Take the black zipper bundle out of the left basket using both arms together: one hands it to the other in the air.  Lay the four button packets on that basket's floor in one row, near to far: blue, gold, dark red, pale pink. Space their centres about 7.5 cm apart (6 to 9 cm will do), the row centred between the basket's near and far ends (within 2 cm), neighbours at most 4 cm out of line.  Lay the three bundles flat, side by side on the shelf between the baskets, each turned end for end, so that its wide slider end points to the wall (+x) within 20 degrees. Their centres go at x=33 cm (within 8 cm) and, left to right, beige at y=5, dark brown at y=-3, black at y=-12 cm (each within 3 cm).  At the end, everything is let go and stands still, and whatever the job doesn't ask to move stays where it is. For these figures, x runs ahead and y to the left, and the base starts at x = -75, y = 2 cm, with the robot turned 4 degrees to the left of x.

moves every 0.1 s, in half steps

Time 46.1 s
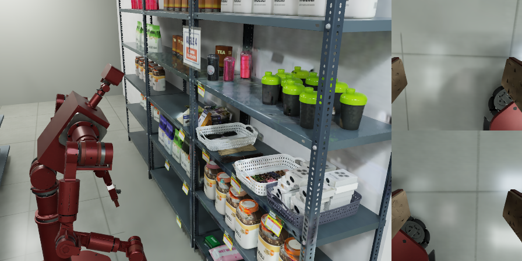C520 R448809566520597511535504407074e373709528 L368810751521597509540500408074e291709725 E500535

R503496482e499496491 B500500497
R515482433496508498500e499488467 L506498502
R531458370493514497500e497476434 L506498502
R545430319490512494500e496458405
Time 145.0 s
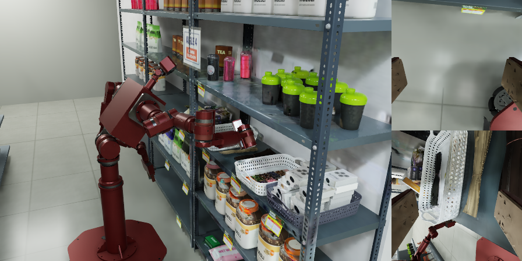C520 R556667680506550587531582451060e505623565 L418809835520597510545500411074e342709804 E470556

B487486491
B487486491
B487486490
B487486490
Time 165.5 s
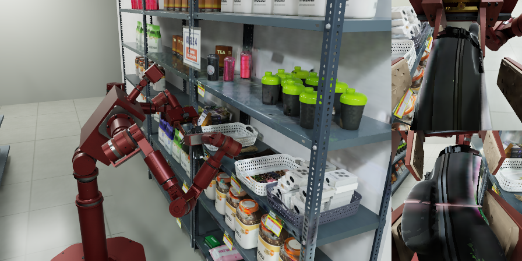C520 R496644627467530589594500535040e489685552 L493641633540542419410504457067e460639758 E490551

hold
hold
hold
hold
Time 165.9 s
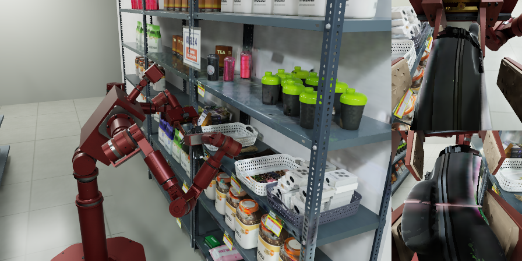C520 R496644627467530589594500535040e489685552 L493641633540542419410504457067e460639759 E490551

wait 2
L502502512e500506514
L505512543e498516546
L504526581498500500500e493528584
L500538609e482540613
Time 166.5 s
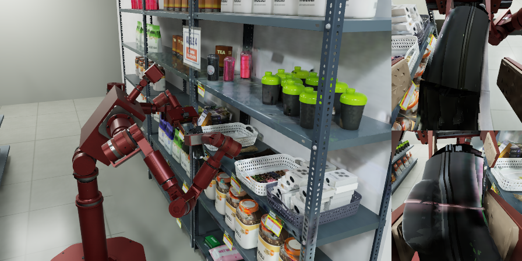C520 R496644626468531590594500534040e489685552 L493644644539541418409504459067e459643770 E490551

L491548622e471544623
L481552623e458544624
L470550609e452538611
L469542585e455528585
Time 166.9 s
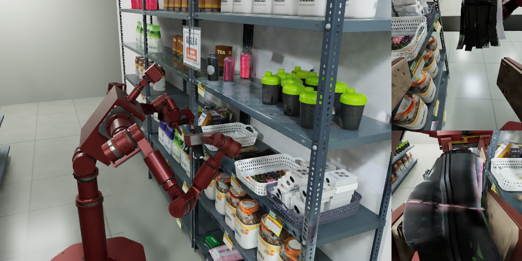C520 R496644626468531590594500534040e489685552 L488654669540542418409504458067e452651793 E490551

L479526552e470516551
L492510519e488506519
L500502504
hold
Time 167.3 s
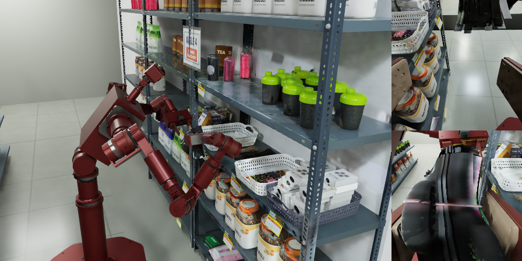C520 R496644627467531589594500534039e489685552 L486657674540542418410504457067e448653799 E490551

hold
hold
hold
R505498507500502502490e502498502
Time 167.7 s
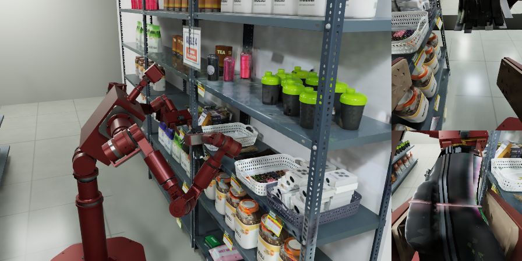C520 R496644627467531589594500534039e490685553 L486657674540542418410504458067e448653799 E490551

R522494521501508506490e505496507
R545490540500514512490e508494513
R567490559500522516490e514490520
R586494573499530520490e515488524
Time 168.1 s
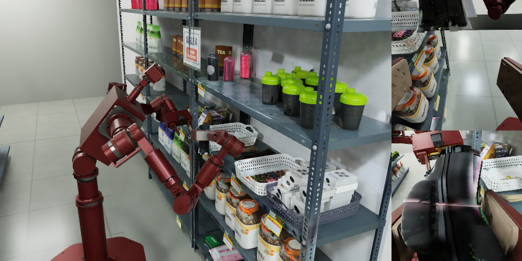C520 R508643637477528593597510521039e491683555 L486657673540542418410504458067e448653799 E490551

R602500583497534522490e517486526
R614508591496538520490e521480529
R619518594494540515490e520478531
R624526592493542511490e520476533
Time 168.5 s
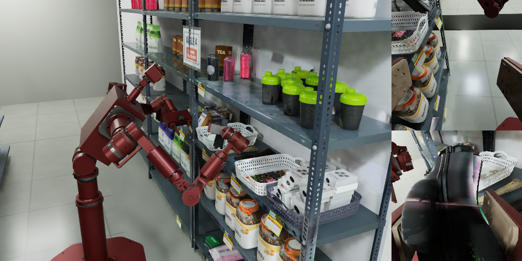C520 R534646657502530596596525490039e495679562 L486657673540542418409504458067e448653799 E490551

R624534586491544507490e520474535
R619538577490542501490e520472533
R611536566489538493490e520470531
R602532557488534486490e518472531
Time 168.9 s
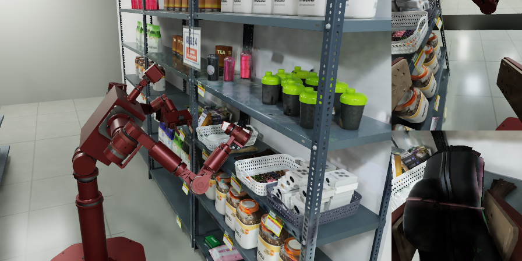C520 R559654673532536588589521459039e500673568 L486657673540542418409504458067e448653799 E490551

R589524547490530483490e517472528
R574516539491526479490e513474522
R561510532491520479490e512476520
R545502524494514481490e510480515
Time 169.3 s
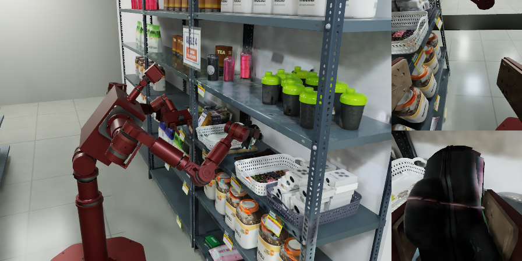C520 R575657681552536578582505443039e502668573 L486657673540542418410504458067e448653799 E490551

R530498516496510485490e507486511
R517498508497506492490e503492506
R505498505e502496502
hold
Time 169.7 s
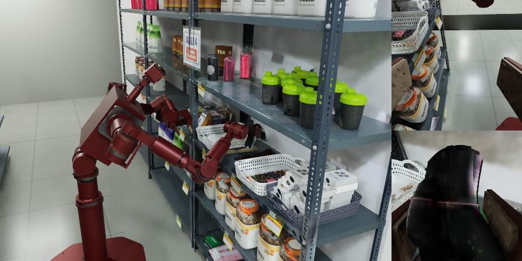C520 R578657683557534575580500440039e503666574 L486657673540542418410504458067e448653799 E490551

hold
hold
hold
hold
R506506499498512500490
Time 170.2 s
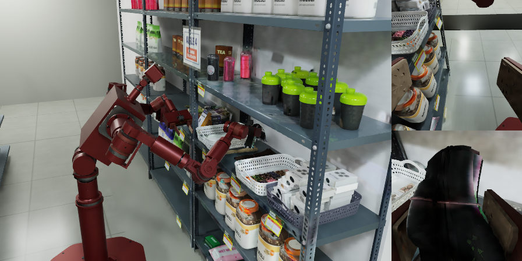C520 R579657682558534574578500438039e503667575 L486657673540542418410504458067e448653799 E490551

R513512496498526502490
R513512496498530502490
R513514494498532502490
R513514496498532502490
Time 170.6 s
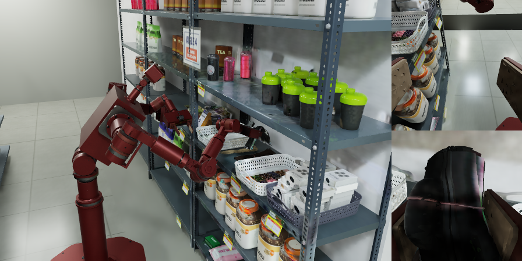C520 R582660681573536557561501421039e501669583 L486657673540542418409504458067e448653799 E490551

R513514496496532501490
R515512496496534501490
R514512498498534502490
R508520497498522504490
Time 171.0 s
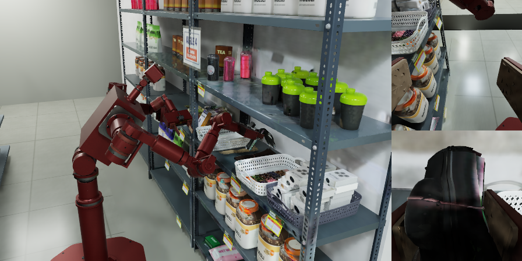C520 R585662680584538538541500409039e499670595 L486657673540542418410504458067e448653799 E490551

R504526499495512507490
R506526497493512511490
R502516498495508507490
R500516500497504506490
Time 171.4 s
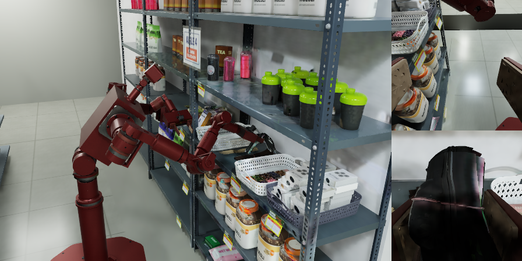C520 R586669680584546530534499406039e498668600 L486657673540542418410504458067e448653799 E490551

R502524498495502509490
R502528498494502513490
R502526498495502511490
R502526498495502511490
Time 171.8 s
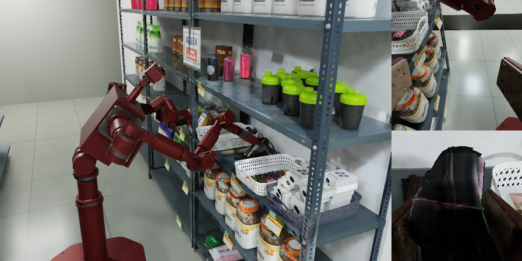C520 R586675679580554526532497405039e498666603 L486657673540542418410504458067e448653799 E490551

R500516498497502508490
R496516498497502508490
R494524497495502511490
R492526497494502513490
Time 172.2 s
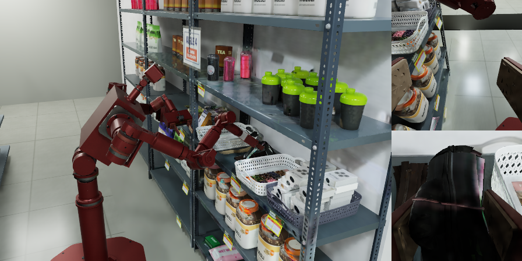C520 R586679678576561522531497405039e498665605 L486657673540542418410504458067e448653799 E490551

R493526495494502513490
R495522495495502511490
R490520497495500511490
R484520496495500511490
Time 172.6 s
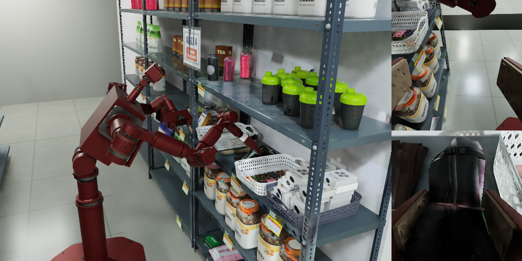C520 R584684677571568519530495405039e498663607 L486657673540542418410504458067e448653799 E490551

R483520494495502511490
R483522494492502513490
R485520494495502511490
R484518496495500511490
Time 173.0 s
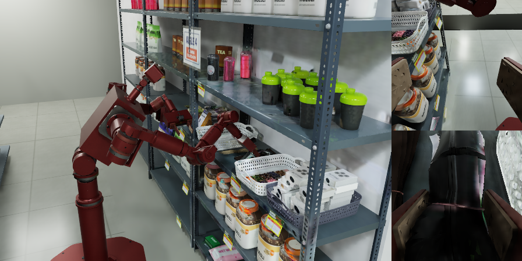C520 R580689676564575514529493405039e498661609 L486657673540542418410504458067e448653799 E490551

R485522494494500513490
R485520494495502511490
R483520494493502511490
R484520496495502511490
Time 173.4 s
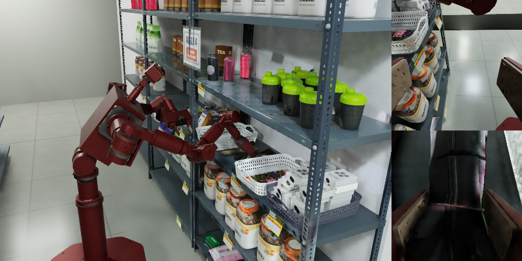C520 R577694674557581510529491405039e498659611 L486657673540542418410504458067e448653799 E490551

R485518494495502511490
R483520494494500513490
R485522494494500513490
R485522494493502511490
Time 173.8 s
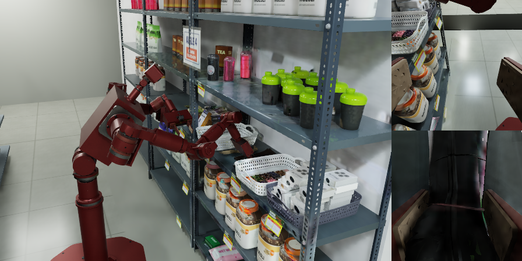C520 R573699673549587505529490405039e498657613 L486657673540542418410504458067e448653799 E490551

R488512497495502507490
R496502499499500504514
R500500500500500500513
R500500500500500500507
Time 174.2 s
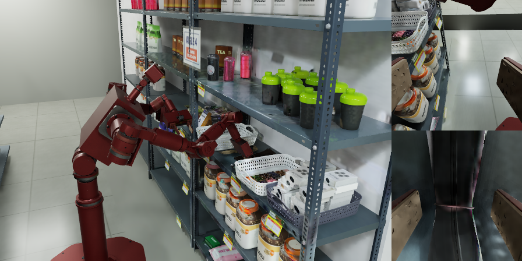C520 R572700673547588504529489405054e497656614 L486657673540542418410504458067e448653799 E490551

hold
hold
hold
hold
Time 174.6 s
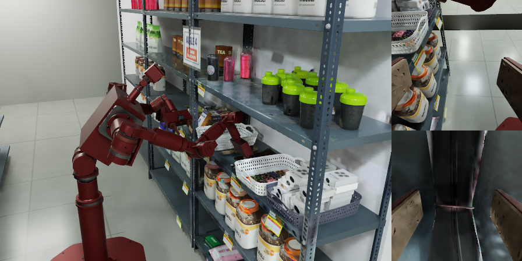C520 R572700673547588504529489405053e497657614 L486657673540542418410504458067e448653799 E490551

R488470502506498487500
R477440505513498473500
R458430497513496473522
R439426490511496479522
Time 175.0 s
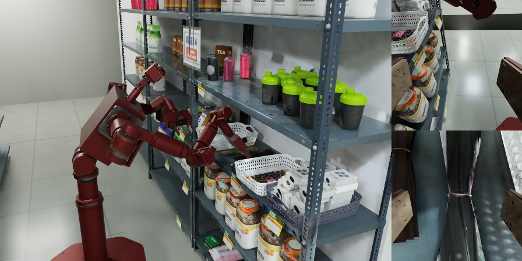C520 R565686673561578513529493405072e498664607 L486657673540542418410504458067e448653799 E490551

R433422487512496481500e509514461
R431422485512496483500e510504467
R436426484508496485500
R439428486508494487500
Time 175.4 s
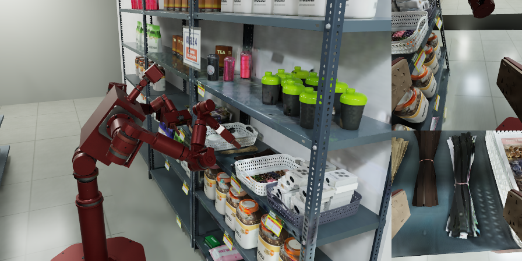C520 R550670670569569521532497405074e499665601 L486657673540542418410504458067e448653799 E490551

R467462492505496493500
R492492499
hold
hold
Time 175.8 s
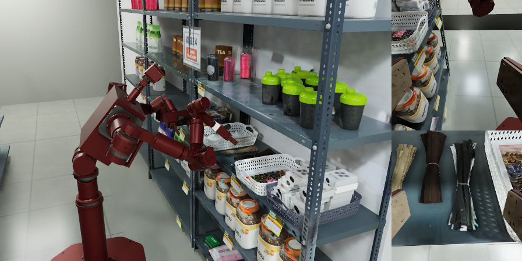C520 R547666669570567523533498406074e500665600 L486657673540542418410504458067e448653799 E490551

hold
hold
hold
hold
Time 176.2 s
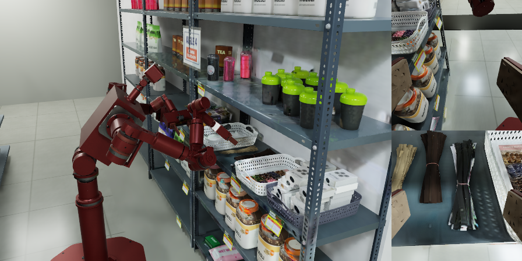C520 R547666669570567523533498406074e500665600 L486657673540542418410504458067e448653799 E490551

hold
hold
hold
hold
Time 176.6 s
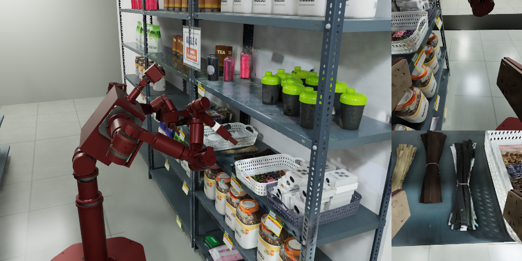C520 R547666669570567523533498406074e500665600 L486657673540542418410504458067e448653799 E490551

hold
hold
hold
hold
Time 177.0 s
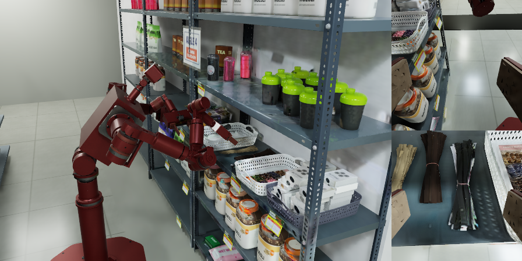C520 R547666669570567523533498406074e500665600 L486657673540542418410504458067e448653799 E490551

done
